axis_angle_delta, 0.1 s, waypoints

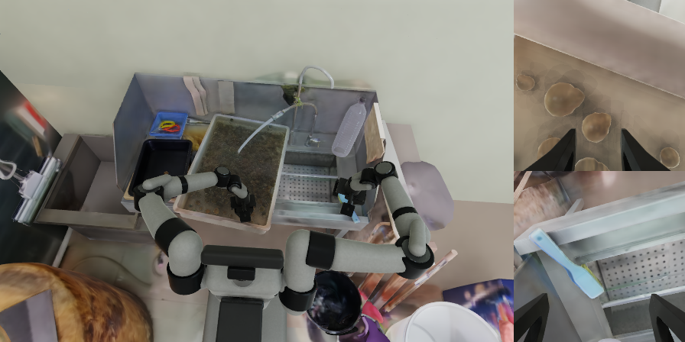R 329 -373 277, 0 -1 -100, 32 95 0, 70. L 296 21 131, -36 -7 -93, -17 98 -1, 30. Camera -152 -21 1277, 51 0 -86, 4 -100 3

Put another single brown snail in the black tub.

right position: -0.1 0.0 -0.1; rotation: 0.68 -0.21 -0.70 0.3; gripper: 7.0
left position: -0.6 -0.2 -1.2; rotation: -0.43 0.70 0.57 0.3; gripper: 3.2
